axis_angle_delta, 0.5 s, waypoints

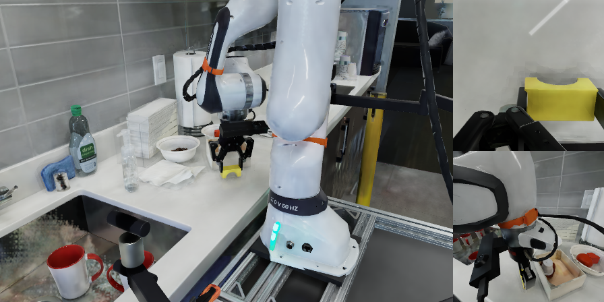R 282 -201 31, 1 1 -100, 66 75 1, 60. Camera -239 672 526, 48 -78 -39, -85 -52 0

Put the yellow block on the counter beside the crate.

position: -0.2 -0.6 -0.2; rotation: -0.43 0.90 -0.02 0.7; gripper: 2.0
